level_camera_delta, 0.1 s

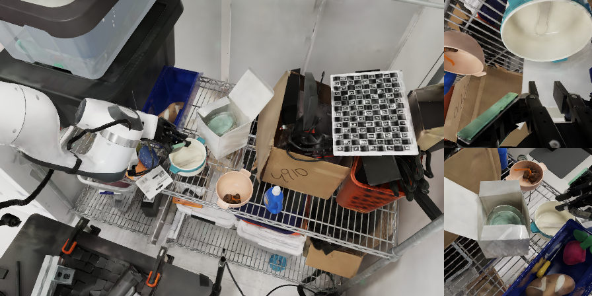R -111 897 611, 67 71 22, -38 6 92, 26. Camera 1038, 1 84 54, 100 -1 0

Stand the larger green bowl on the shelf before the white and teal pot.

R530471519485497517501
